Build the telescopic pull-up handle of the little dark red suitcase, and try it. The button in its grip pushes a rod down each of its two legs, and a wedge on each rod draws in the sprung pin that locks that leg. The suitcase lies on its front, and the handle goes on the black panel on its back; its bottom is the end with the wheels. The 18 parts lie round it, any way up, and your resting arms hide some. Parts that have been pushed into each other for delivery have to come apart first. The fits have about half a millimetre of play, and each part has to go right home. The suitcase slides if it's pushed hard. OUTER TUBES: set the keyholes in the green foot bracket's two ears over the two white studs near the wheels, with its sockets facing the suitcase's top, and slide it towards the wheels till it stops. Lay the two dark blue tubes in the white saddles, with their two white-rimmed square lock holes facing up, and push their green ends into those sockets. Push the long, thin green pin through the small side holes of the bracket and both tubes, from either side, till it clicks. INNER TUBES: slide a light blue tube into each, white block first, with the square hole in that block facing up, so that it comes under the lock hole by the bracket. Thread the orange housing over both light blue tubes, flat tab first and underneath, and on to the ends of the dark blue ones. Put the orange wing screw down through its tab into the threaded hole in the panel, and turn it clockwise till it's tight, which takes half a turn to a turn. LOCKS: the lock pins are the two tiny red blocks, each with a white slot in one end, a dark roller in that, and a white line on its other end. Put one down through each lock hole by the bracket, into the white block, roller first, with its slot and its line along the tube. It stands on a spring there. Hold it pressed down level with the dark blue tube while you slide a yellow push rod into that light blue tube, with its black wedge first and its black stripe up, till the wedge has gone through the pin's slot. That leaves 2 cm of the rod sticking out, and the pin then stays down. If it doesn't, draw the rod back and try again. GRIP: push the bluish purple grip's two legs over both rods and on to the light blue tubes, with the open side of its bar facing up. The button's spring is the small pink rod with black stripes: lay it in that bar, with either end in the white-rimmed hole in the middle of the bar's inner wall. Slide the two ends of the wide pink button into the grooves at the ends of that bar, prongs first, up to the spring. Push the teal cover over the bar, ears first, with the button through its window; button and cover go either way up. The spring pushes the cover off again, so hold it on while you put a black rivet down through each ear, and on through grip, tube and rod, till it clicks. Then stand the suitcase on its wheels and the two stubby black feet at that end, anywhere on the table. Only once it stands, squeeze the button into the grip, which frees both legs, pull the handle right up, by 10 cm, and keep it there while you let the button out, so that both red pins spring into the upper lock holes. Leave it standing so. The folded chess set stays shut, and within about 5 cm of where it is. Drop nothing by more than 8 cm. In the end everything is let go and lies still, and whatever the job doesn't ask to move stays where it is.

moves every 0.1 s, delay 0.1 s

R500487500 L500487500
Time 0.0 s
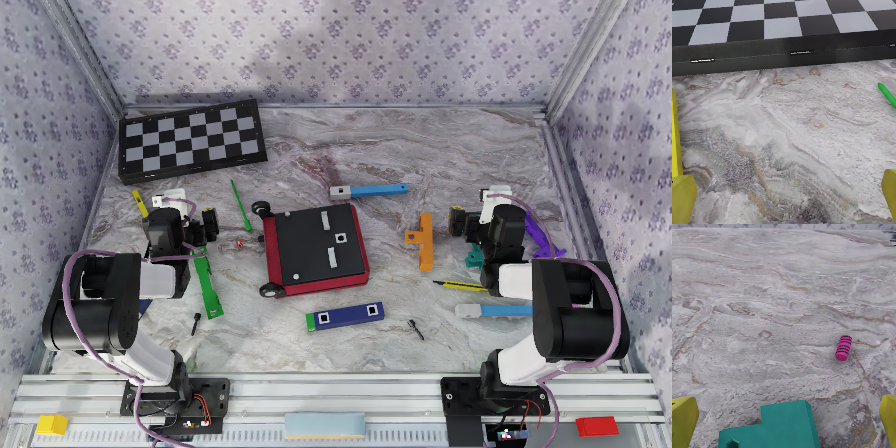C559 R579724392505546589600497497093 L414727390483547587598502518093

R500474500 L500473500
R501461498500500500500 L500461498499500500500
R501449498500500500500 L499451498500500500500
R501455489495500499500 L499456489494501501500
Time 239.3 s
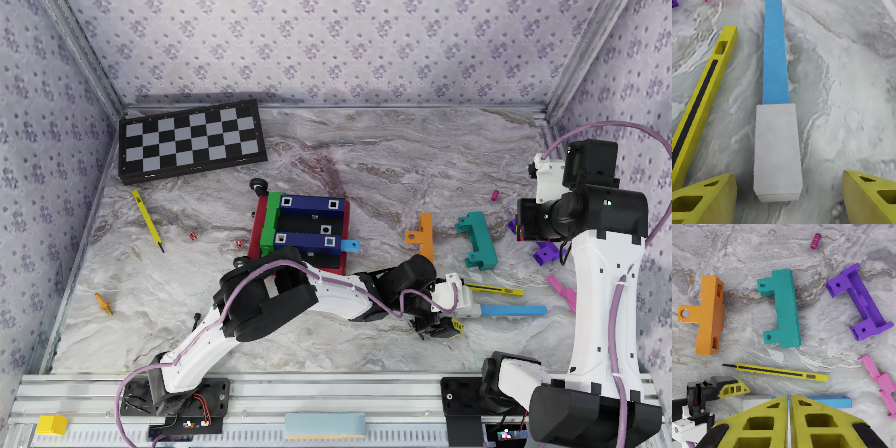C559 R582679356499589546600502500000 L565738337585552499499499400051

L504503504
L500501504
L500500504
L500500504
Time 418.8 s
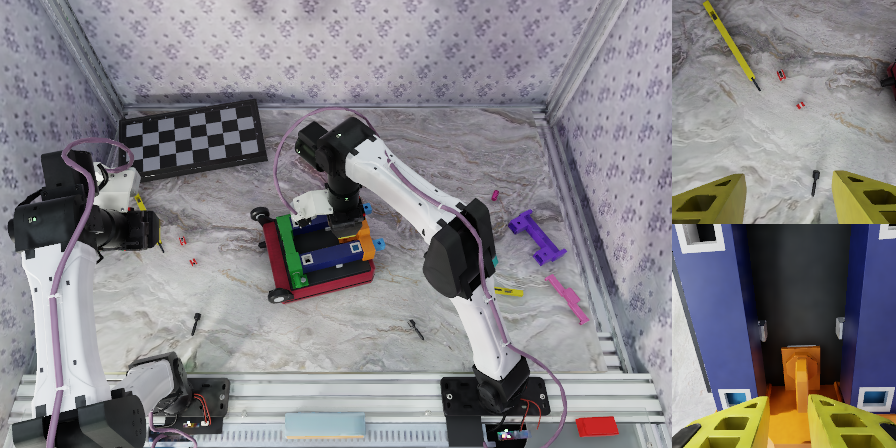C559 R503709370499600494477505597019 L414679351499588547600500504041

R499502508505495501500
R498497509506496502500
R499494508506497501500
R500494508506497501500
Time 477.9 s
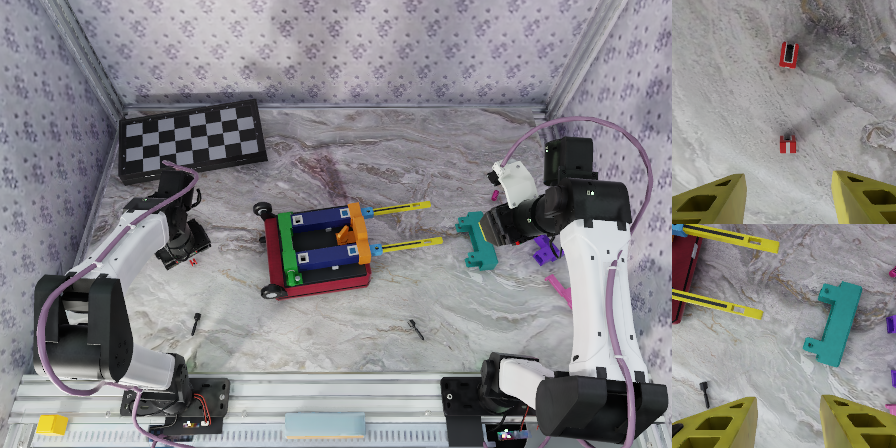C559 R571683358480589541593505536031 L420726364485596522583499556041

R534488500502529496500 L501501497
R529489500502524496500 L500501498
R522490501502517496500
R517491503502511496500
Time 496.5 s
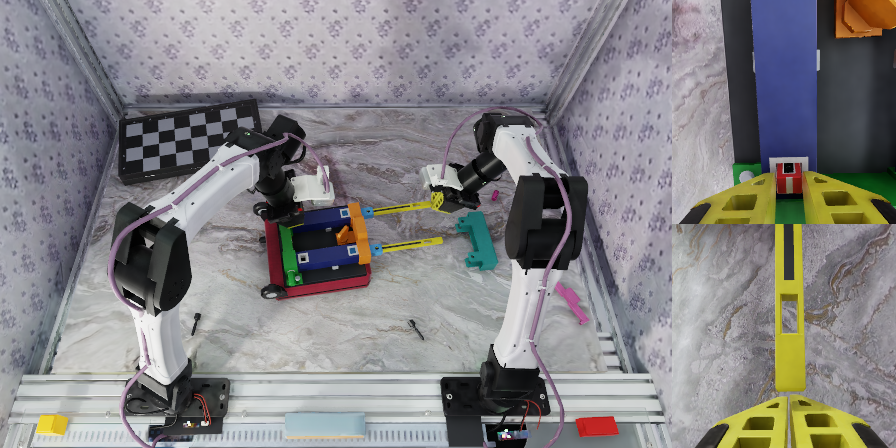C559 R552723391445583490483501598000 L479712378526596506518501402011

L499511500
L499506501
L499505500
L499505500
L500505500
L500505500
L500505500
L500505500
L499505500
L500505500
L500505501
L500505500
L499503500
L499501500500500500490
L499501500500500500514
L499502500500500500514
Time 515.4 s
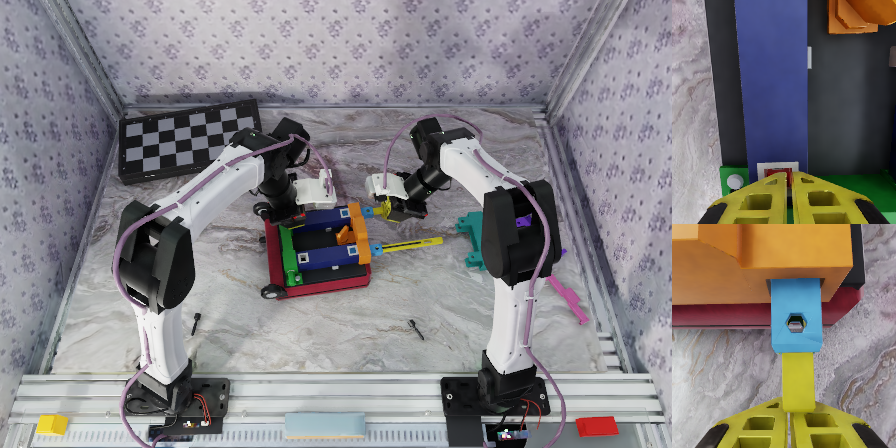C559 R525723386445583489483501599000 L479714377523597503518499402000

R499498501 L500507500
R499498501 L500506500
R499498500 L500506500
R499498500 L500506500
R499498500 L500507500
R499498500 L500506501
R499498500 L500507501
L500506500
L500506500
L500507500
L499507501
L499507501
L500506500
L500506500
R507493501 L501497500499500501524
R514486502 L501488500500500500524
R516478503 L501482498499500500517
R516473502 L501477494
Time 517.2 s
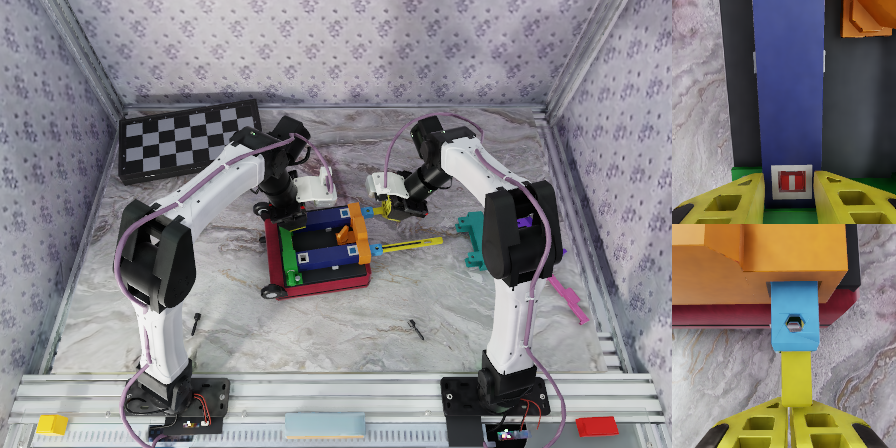C559 R525720387445583491482499598000 L479714379522597505519501402023

R513481499 L500478494
R513493495496500497500 L501478494
R515505494494501495500 L500482493
R515510495494501494500 L501483494
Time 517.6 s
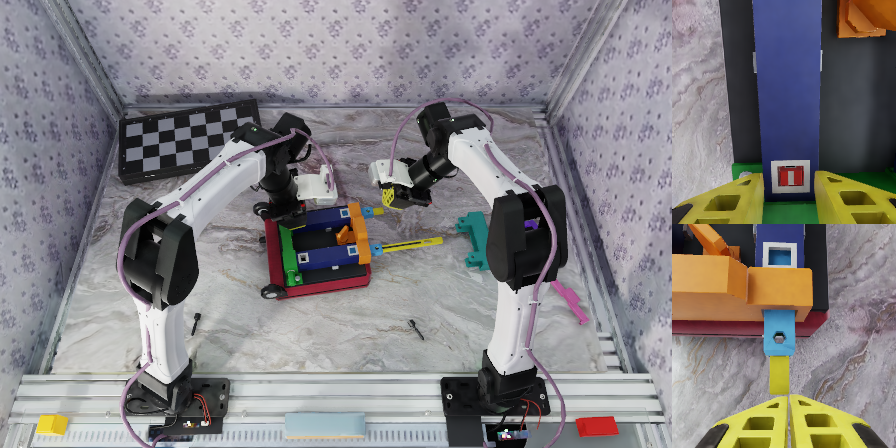C559 R525713387442581493481496598000 L479713378521598503519499402023

R515510497495501495500 L501482495
R515510498496501495500 L501482496
R514510499496501495500 L502484496
R511510500497501495500 L501488497
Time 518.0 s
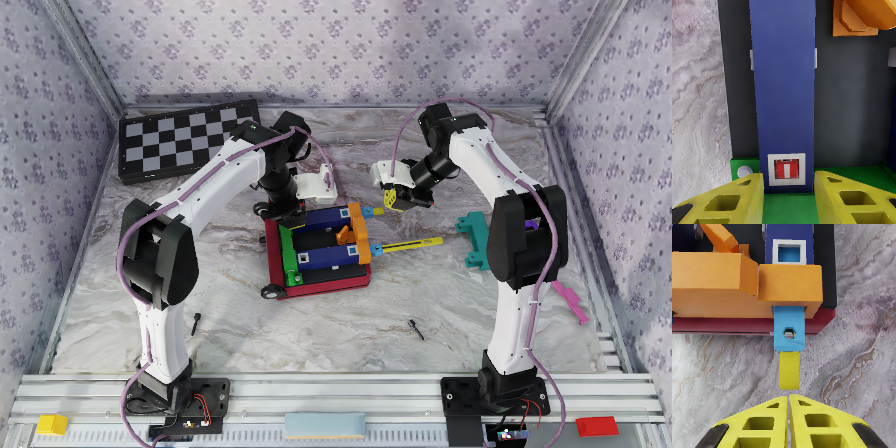C559 R526713387442581491481497598000 L479711378521598503518499402023

R507510500498501496500 L501491497
R504510500498500497500 L501493498
R503510500498500498500 L501493500
R502509499 L501493500502500498500
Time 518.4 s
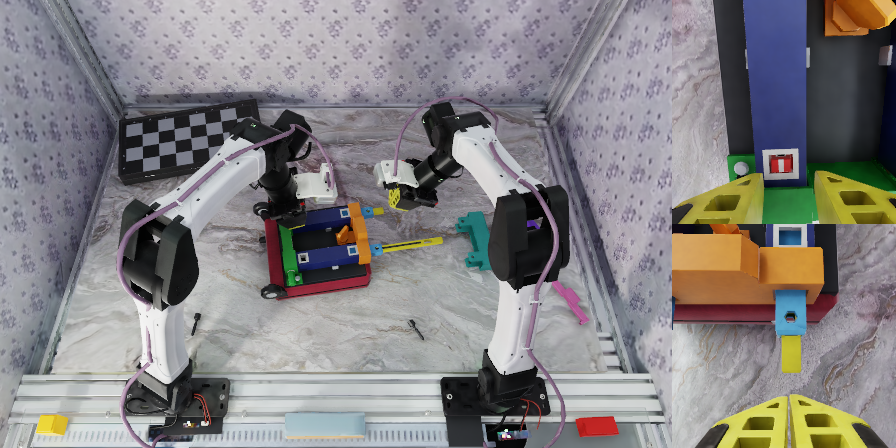C559 R528713387445583491482499598000 L479710377521598502518498402023

R501506500 L502494500502500498500
R500503500 L502495500
L501499500
hold
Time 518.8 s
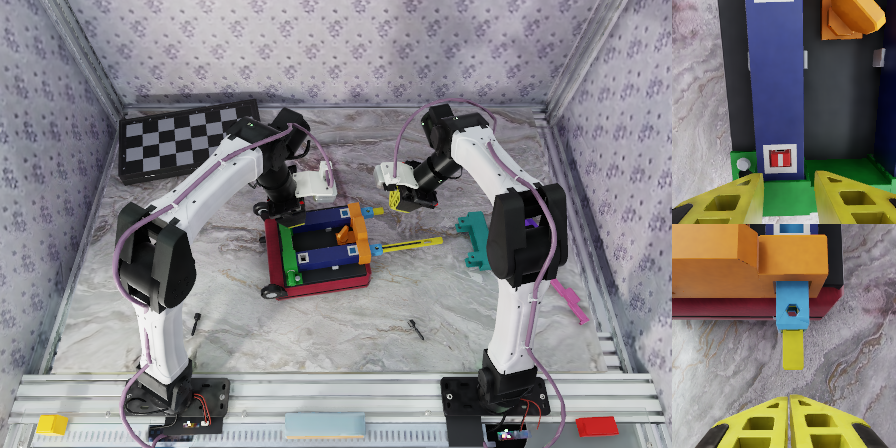C559 R529715387445583490482500598000 L479708377522597503518499402023

L501502501
L501502501
L500502501
L500502501
L500502501
L500502501
L500502500
L500502500
R509494494499508498500 L490496507505494497518
R518488489498516495500 L479488515510488493518
R531476483498528493500 L468479522516480489510
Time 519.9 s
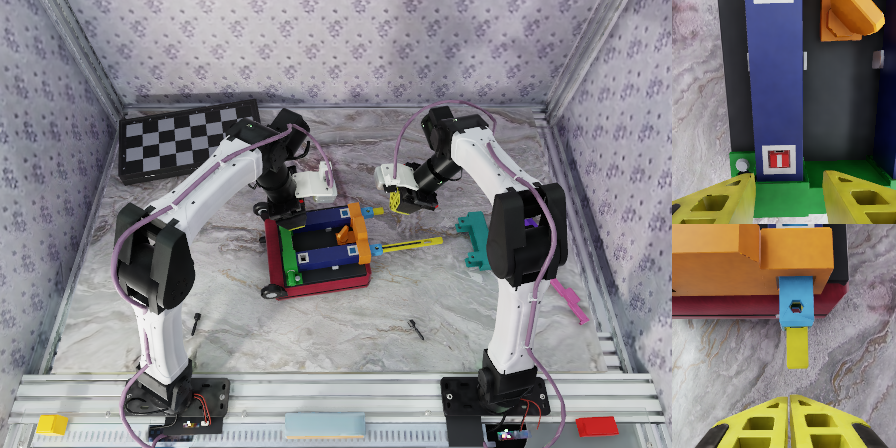C559 R530717385446583488484504599000 L479708377523597504520500402036

R539457484502536491500 L460470533523473485500
R544447484505542491500 L457470535525469484500
R546449484504545490500 L458473535526468483500
R547457482502548491500 L457479533525466484500
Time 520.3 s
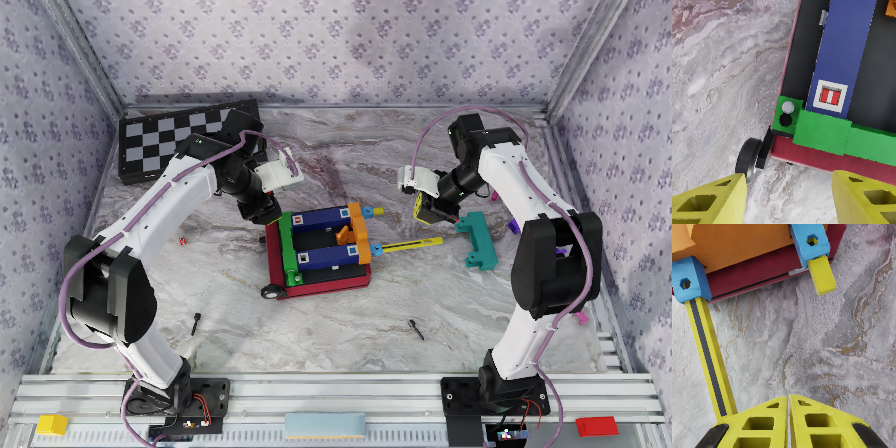C559 R542708378452588502517507598000 L465701381530591528545512412041

R547462481500549492500 L454482530525465484500
R548463478500550494500 L451486526525463485500
R549462476501550495500 L448488523525461486500
R549462473502550497500 L447495519524459486500
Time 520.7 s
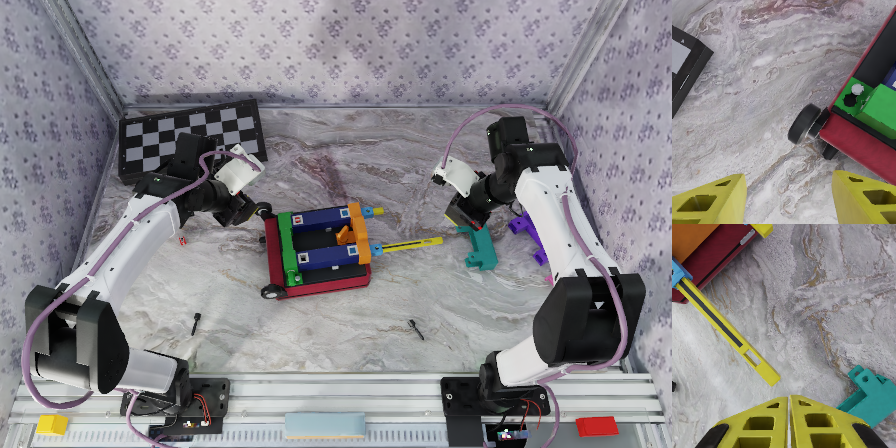C559 R556697372464591522560504580000 L450701383528579554574517435041

R548463472502550497500 L446500515523458486500
R545466473503548498500 L445508509522456487500
R543469474504545499500 L444512504522455488500
R537471478505540500500 L445518498522455489500
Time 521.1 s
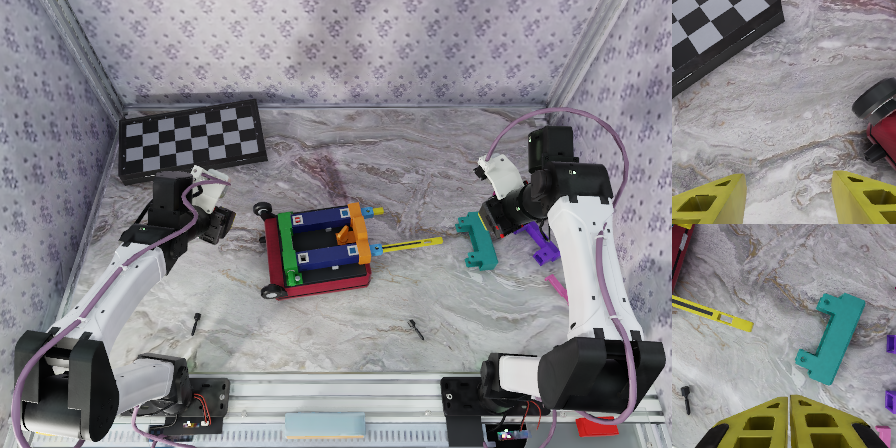C559 R570688364480591536590502544000 L436709380513569571594513470041

R533473481506535499500 L446521494522454490500
R525475486507527499500 L450521492521456491500
R520476490507522498500 L454518491521458493500
R514478494508515498500 L463508498520466495500
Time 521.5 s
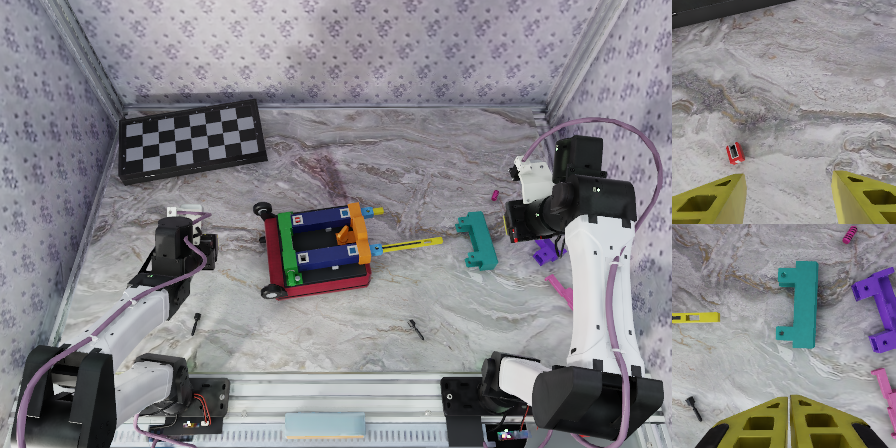C559 R579684358491591540599503514000 L423725371488563576599507510041

R509479497508509497500 L472504503518473497500
R507480499508506497500 L478498511516481499500
R505480500508504497500 L482495514514486500500
R505480500508504497500 L485492516512490501500
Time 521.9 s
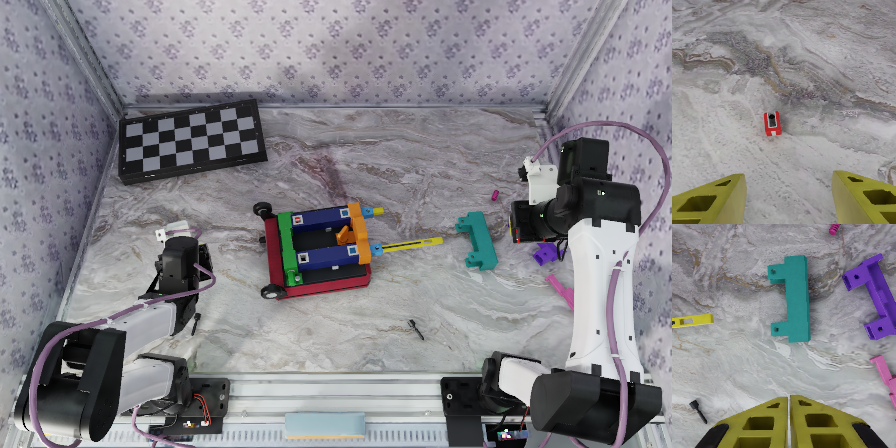C559 R581684357493591540600504507000 L417732369474558577595502531041

R505480501509504496500 L487491515511492502500
R504483501508503497500 L488491511509493502500
R503489501505502498500 L488490508508494502500
R502495503503501499500 L488490506507494502500
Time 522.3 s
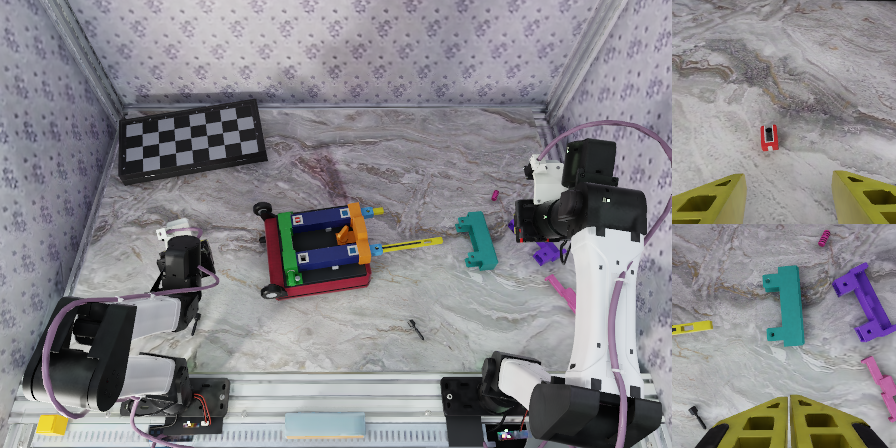C559 R581679356497589546600502504000 L417732372473555579594499533041

R501499504 L488492504505494503500
R501501503 L489494503504494503500
R501501503 L489495502504494503500
R500501503 L490496502503495502500
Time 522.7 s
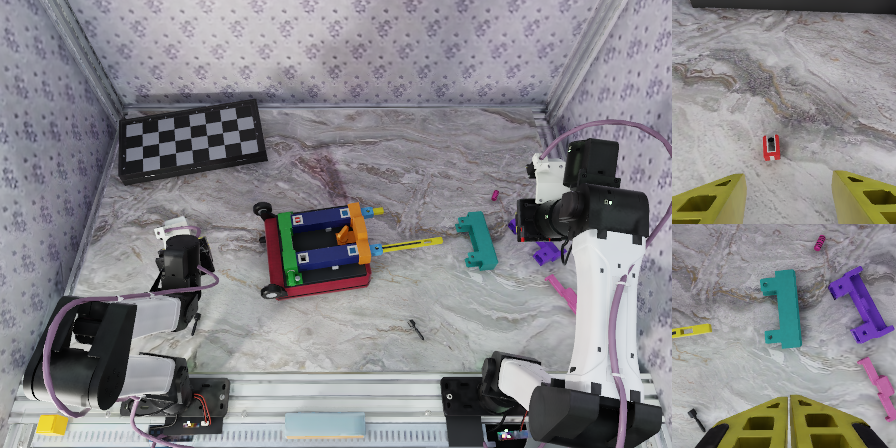C559 R582679357497589546600501503000 L416731373471552580594499535041

R500501503 L493496501502496502500
R500501502 L496497501
hold
R500502500
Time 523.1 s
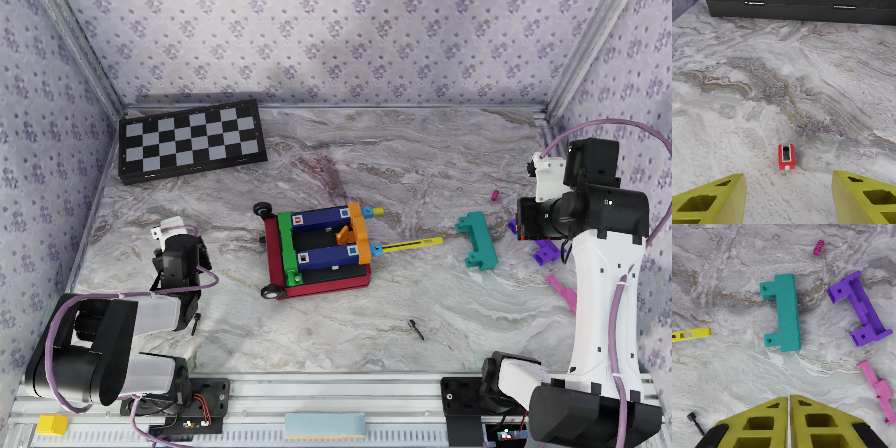C559 R582678357498588547600501503000 L414730373467550580592500538041

R500502500
R500502500
R500502500
R500502500
R500502500
R500502500
R500502500 L499504503
R500502500 L498508506
R500502500 L498510509501500499500
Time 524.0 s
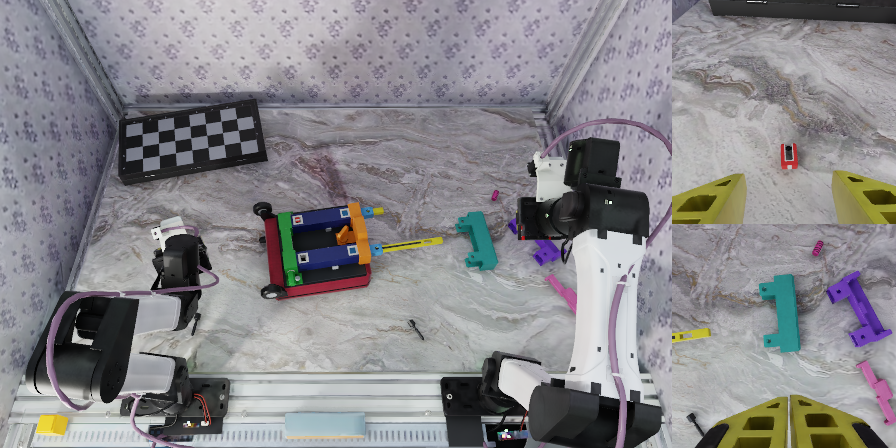C559 R582679357498588547600501503000 L413733373466552578592502539041

L498506512503499499500
L499501514505500499500
L499498515505500499500
L499495516506500499500
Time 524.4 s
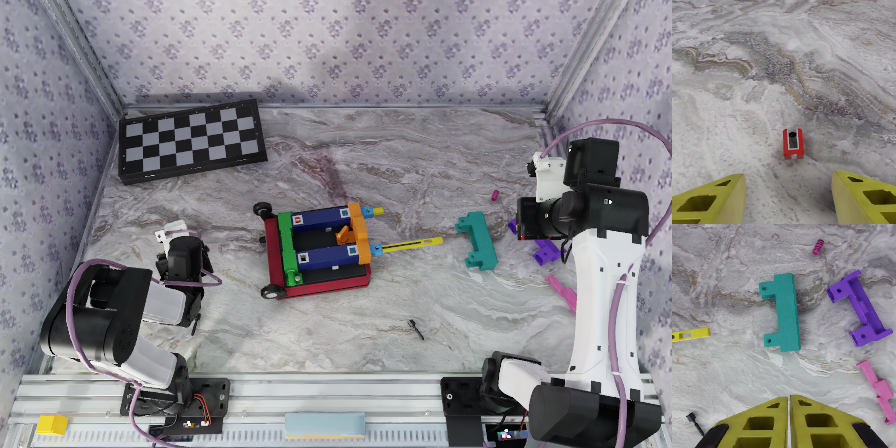C559 R582679357498588547600501503000 L413738374465554576592503540041

L499494516506500499500
L499495515505501499500
L499496514505501499500
L499497514504501499500
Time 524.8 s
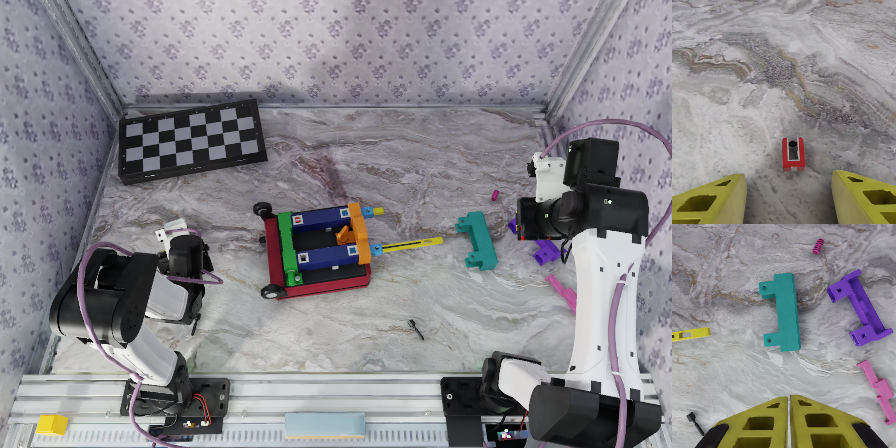C559 R582679357498588547600501503000 L412739376464553577591503541041

L500498513504502499500
L500499512503502499500
L500501511502502499500
L501501509
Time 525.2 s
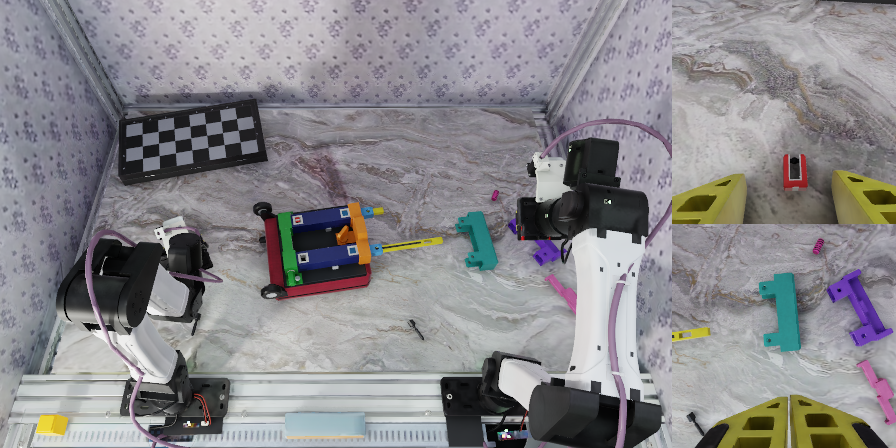C559 R582679357498588547600501503000 L411739378463551578591501542041

L502501506
L503501504500503500500
L503501503500503500500
L503501504500503500500
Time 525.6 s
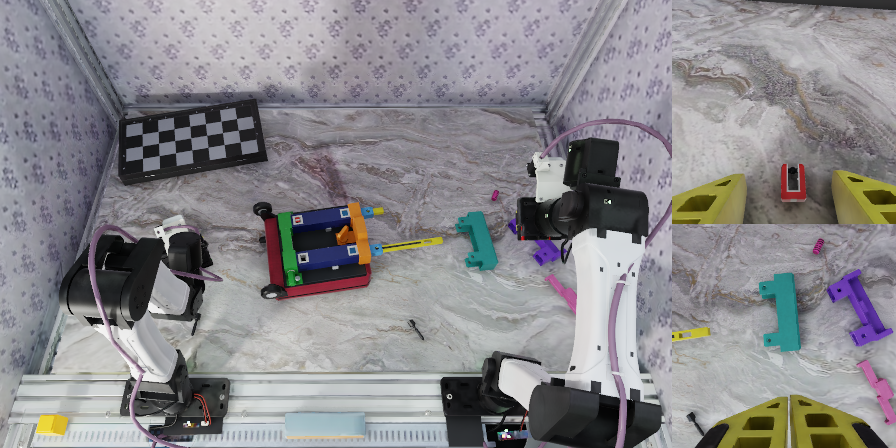C559 R582679357498588547600501503000 L411739379463550579591500542041

L502501503499503500500
L502501502
L502501502
L502501501
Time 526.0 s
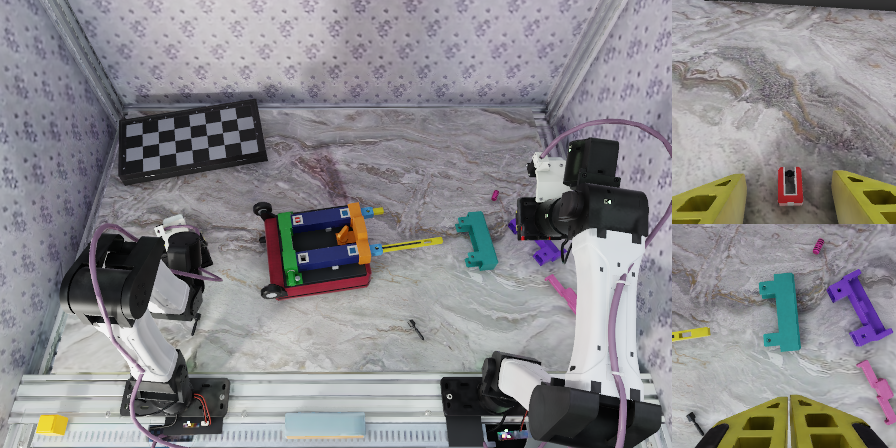C559 R582679357498588547600501503000 L411739380465550579591500541041

hold
hold
hold
hold
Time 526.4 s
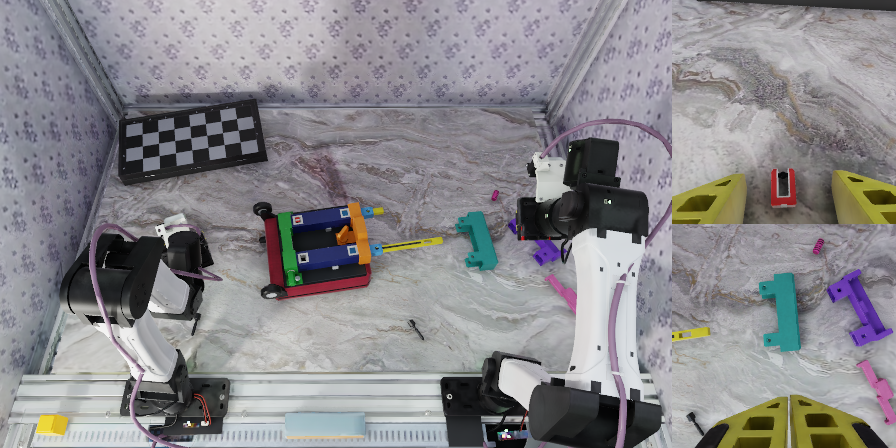C559 R582679357498588547600501503000 L412739380466550580592500539041

hold
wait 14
L499501499500500500460
L499501499500500500460
L500501499500500500481
